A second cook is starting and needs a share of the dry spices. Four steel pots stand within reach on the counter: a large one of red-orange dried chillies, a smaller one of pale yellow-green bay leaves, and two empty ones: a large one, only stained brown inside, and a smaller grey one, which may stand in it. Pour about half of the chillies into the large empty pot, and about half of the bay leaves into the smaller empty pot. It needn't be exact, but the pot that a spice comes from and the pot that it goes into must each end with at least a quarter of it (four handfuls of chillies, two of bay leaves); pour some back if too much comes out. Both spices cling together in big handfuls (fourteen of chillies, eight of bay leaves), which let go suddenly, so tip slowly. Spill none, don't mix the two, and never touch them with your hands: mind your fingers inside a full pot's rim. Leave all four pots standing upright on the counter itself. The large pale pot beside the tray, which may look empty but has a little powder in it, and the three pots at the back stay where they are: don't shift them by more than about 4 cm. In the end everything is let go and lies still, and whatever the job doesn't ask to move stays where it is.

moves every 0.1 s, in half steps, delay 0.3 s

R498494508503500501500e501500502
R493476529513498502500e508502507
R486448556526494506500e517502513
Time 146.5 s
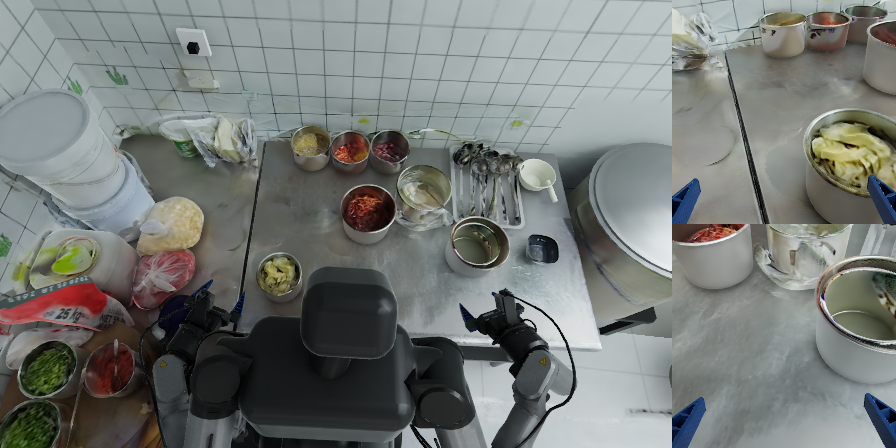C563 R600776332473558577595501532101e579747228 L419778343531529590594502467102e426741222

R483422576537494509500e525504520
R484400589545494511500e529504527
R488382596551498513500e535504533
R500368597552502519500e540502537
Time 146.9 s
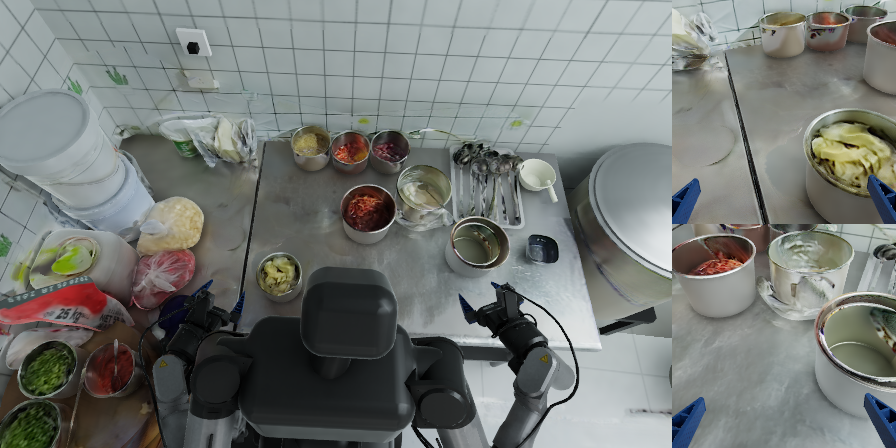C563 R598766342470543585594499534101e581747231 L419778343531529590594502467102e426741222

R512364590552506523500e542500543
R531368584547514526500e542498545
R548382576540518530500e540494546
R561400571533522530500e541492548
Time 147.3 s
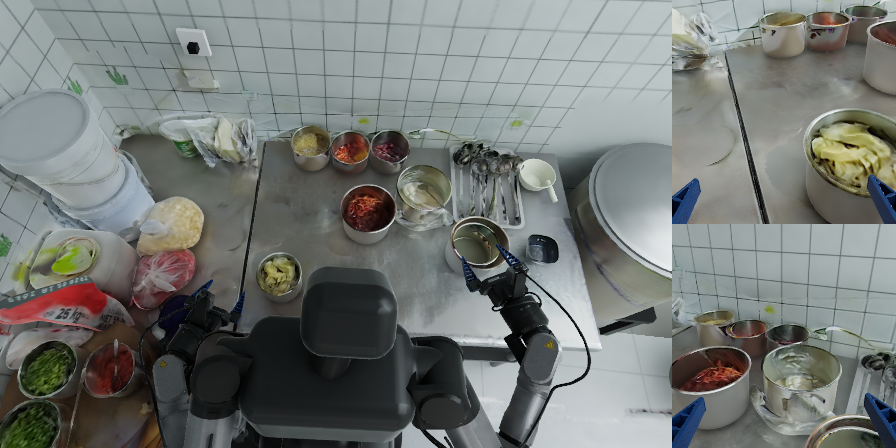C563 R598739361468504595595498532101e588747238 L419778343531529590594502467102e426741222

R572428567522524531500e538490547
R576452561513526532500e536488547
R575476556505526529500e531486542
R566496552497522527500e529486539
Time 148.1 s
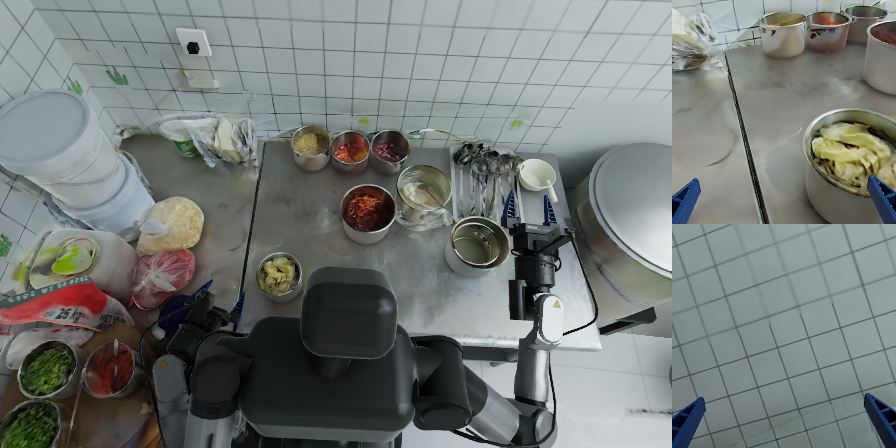C563 R626716386509475596594533500101e602743254 L419778343531529590594502467102e426741222

R507504508e503498505
hold
hold
hold
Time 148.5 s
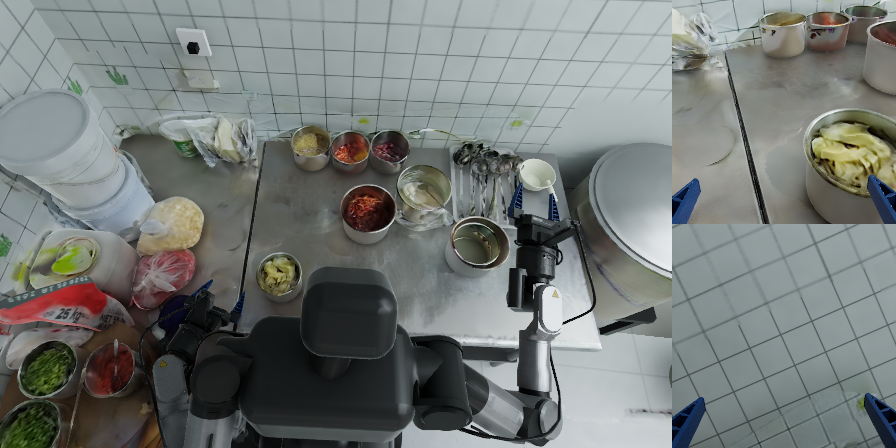C563 R631718389516479596592539493101e604742257 L419778343531529590594502467102e426741222

hold
R501502502e501500502
R510508506498504504500e503498505
R521518513493508508500e507494512
R530528520489512513500e511490519
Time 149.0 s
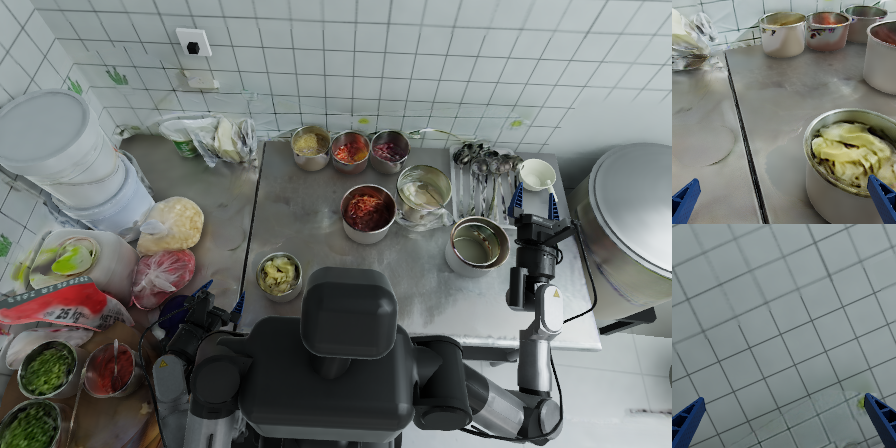C563 R631718389517480596592539492101e604741258 L419778343531529590594502467102e426741222

R537540525484514516500e514488524
R538554527478514517500e517484530
R535570526471516518500e518480531
R528586521465516520500e519476533
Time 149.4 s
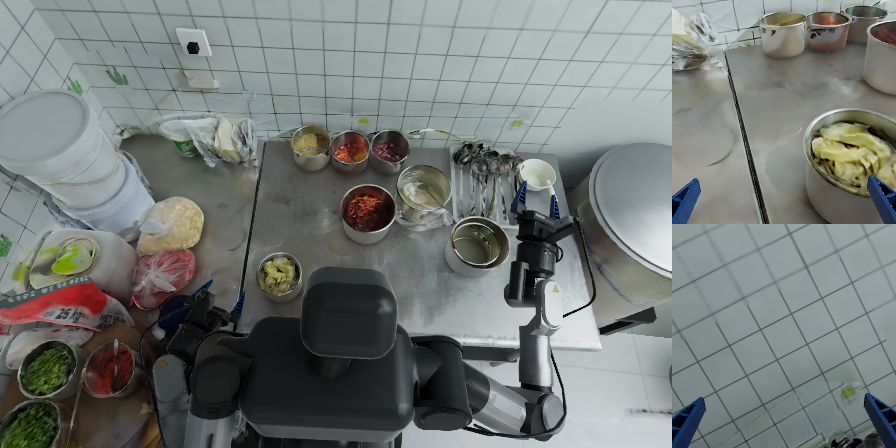C563 R637724393526489596587546482101e606740261 L419778343531529590594502467102e426741222

R520598514458514519500e520474535
R511608503452510520500e518470536
R499612489446506519500e518468536
R487610473444504518500e517468534
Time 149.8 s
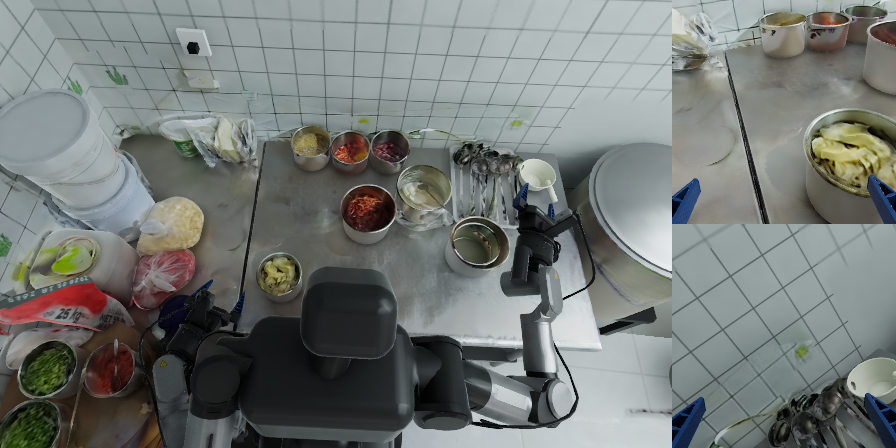C563 R644742396537518591577550460101e610735267 L419778343531529590594502467102e426741222

R475604459443500516500e516466532
R466592448443496516500e514466529
R462578437444492515500e510466526
R460562433449490515500e510468522
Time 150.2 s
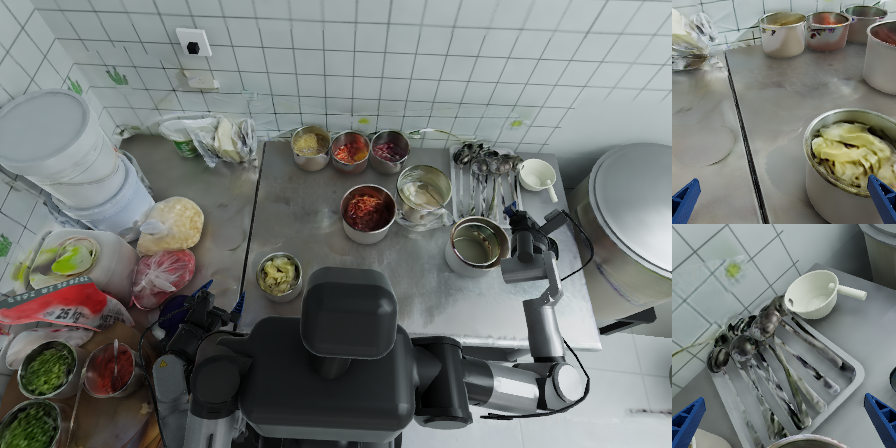C563 R640768389532562571569537437101e613728274 L419778343531529590594502467102e426741222

R461548430454490512500e508472518
R464534436460490511500e506474515
R469522446467490512500e505478513
R479512459477492508500e503484510
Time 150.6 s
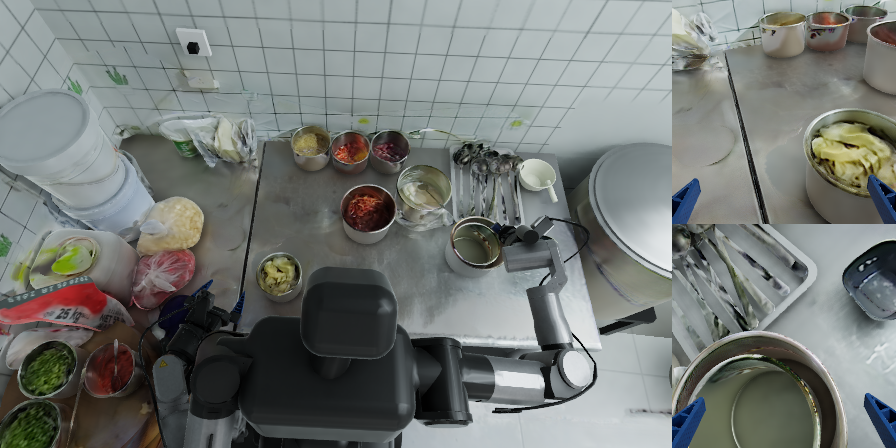C563 R633780376522585548570521432101e615723278 L419778343531529590594502467102e426741222

R489504476488496502500e502492503
R495502491e501496502
hold
hold
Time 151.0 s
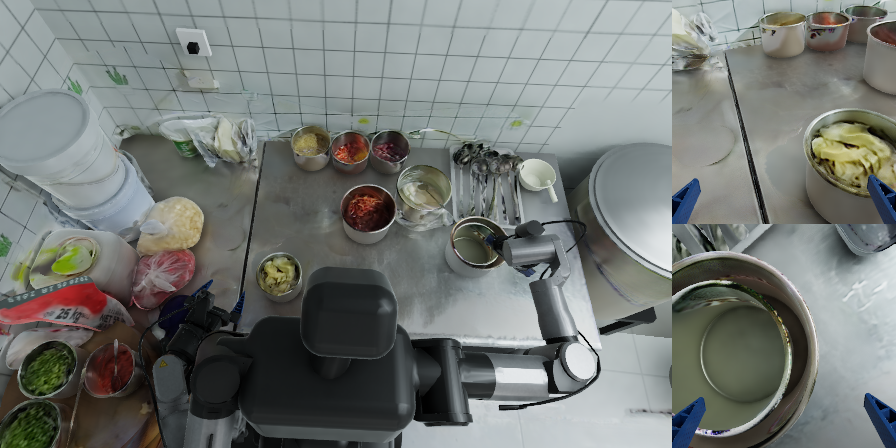C563 R628784367515593534572513432101e616719280 L419778343531529590594502467102e426741222

hold
hold
R500514509496500498460
R505530518492500493460
R507542521490500490460
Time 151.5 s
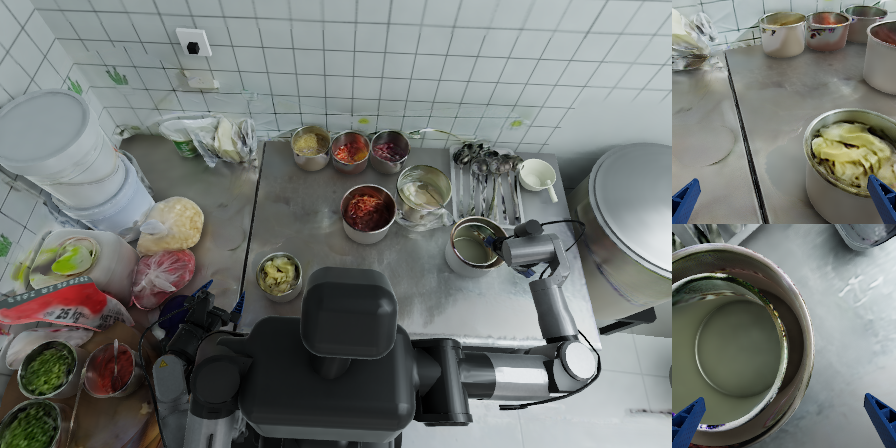C563 R628784367515593533573512432101e616720281 L419778343531529590594502467102e426741222

R507544521489500488460
R504538516492500493460
R502532512496500498476
R504518507499500498492
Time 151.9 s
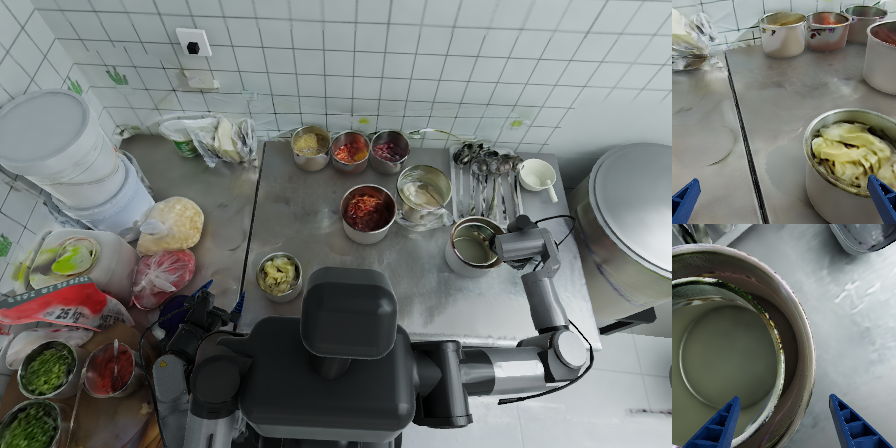C563 R630791370522594527573502432041e614722287 L419778343531529590594502467102e426741222

R501508502
hold
hold
hold
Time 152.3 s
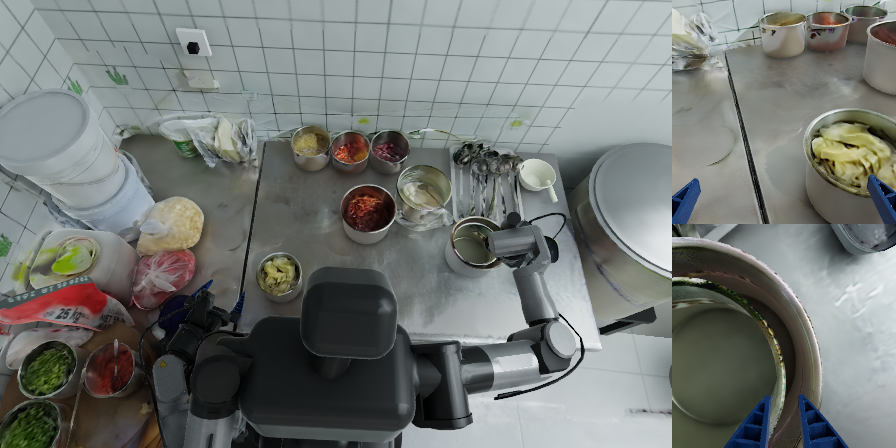C563 R630795372523594525573500432018e612725291 L419778343531529590594502467102e426741222

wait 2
R501508502
R504514502
R503518501
R504518502
R503518505
R502514503
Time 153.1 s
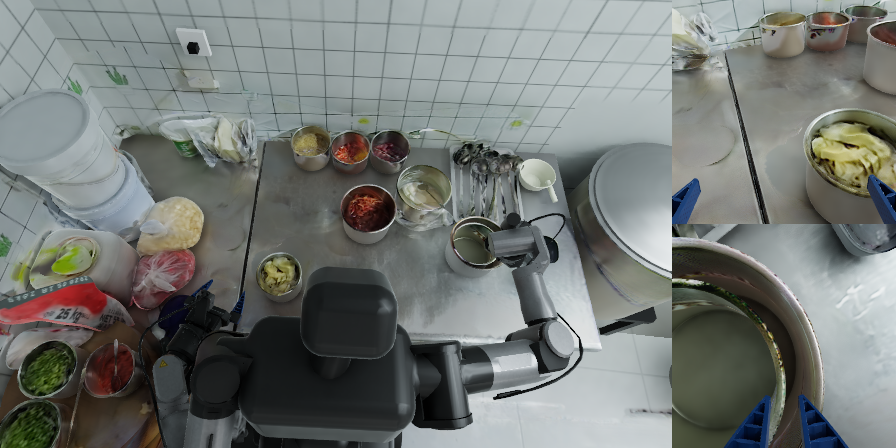C563 R631798372523594525573500432018e611726291 L419778343531529590594502467102e426741222

R500514504
R501518506
R502516503
R501516502
